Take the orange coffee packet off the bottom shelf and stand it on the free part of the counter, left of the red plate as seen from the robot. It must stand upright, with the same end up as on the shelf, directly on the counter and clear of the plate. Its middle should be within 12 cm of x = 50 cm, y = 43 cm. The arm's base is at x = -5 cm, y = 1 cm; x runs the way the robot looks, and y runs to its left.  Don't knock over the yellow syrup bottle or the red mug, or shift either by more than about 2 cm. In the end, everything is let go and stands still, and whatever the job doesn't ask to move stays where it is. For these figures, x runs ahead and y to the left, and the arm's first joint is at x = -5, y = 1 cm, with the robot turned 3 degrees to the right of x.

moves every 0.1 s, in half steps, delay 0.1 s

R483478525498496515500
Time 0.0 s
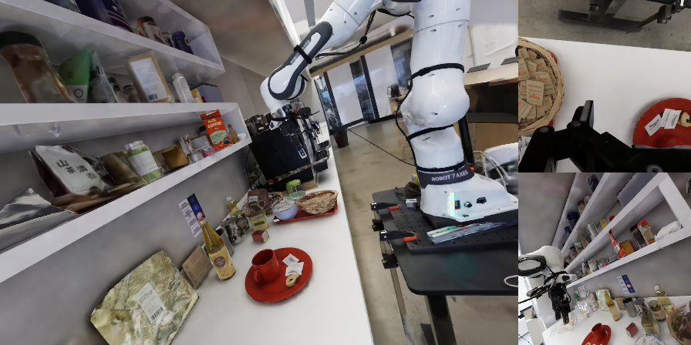C512 R532550461513598482477485404089e623451414

R466456552499492530500
R450434575497488542500
R444418586496484551500
R441414588494484554500
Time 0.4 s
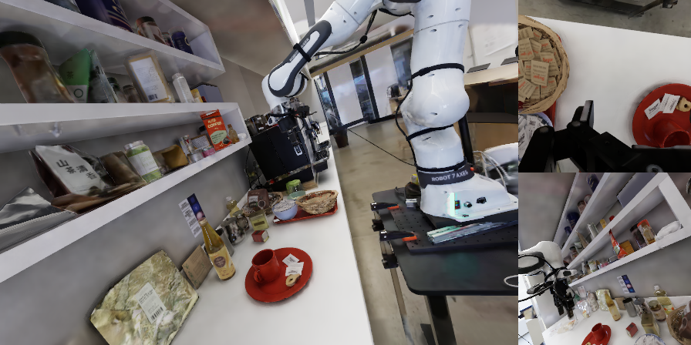C512 R528546468502598482483483403089e624451414

R439414587496482555500
R439416587497482554500
R436416588498482552500
R434418591498482552500
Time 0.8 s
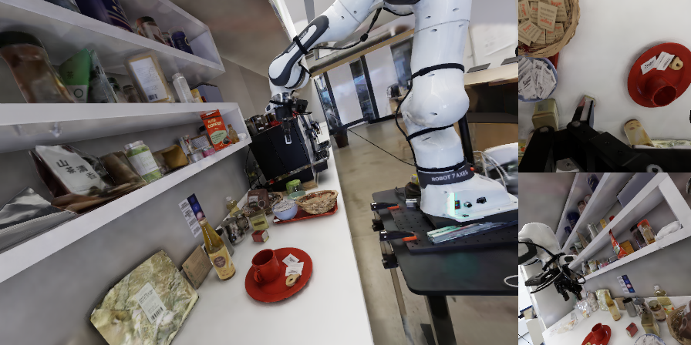C512 R520534480477595479495477403089e625451416

R431420594498482552500
R427422596498482552500
R426424598501482551500
R424424597502482549495
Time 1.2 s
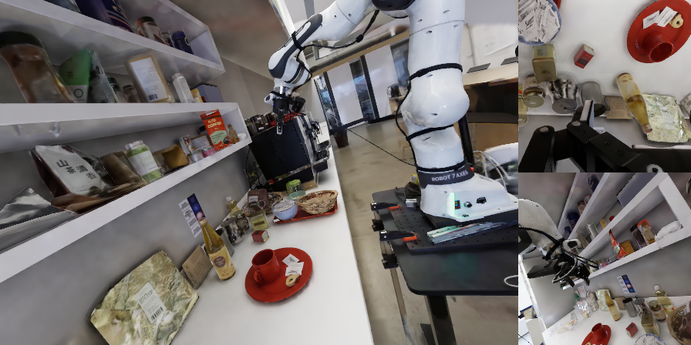C512 R513522493454585475508476403089e622452420

R428422595500480548495
R429420593500478548495
R431420594500478548500
R431420597502478549500
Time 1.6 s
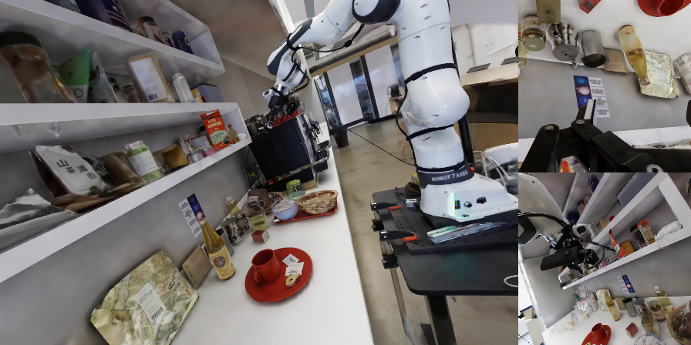C512 R503511505436570470520478405084e613453426

R433422598503480548500
R434424600503480548500
R434424600503480548500
R434424600505478549500
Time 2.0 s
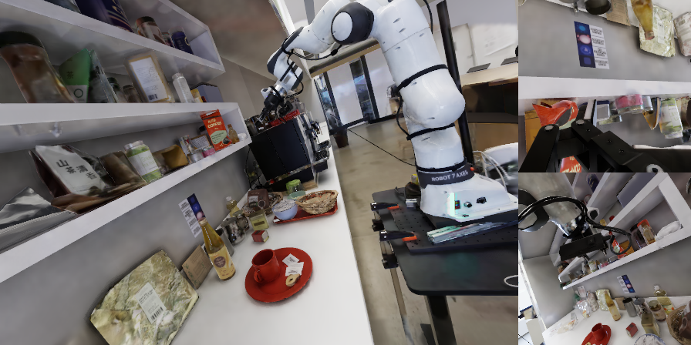C512 R495498518422551464532484407084e601457435

R434426600506478547500
R433428598506478547500
R432430595506478547500
R450454568506482533500
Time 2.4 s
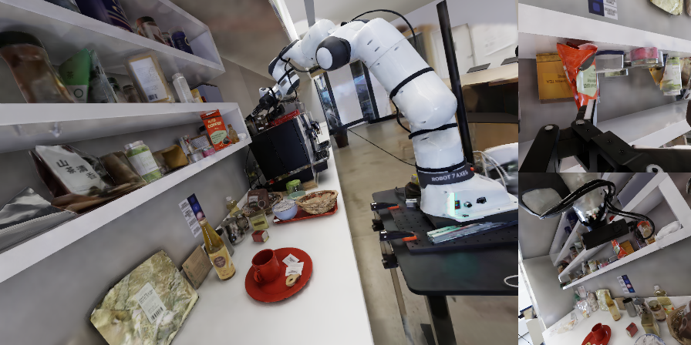C512 R487486531414529459541492409084e590467448

R469478542508486518500
R483490518507488508500
R489486503506490506500
R494482499504492505500
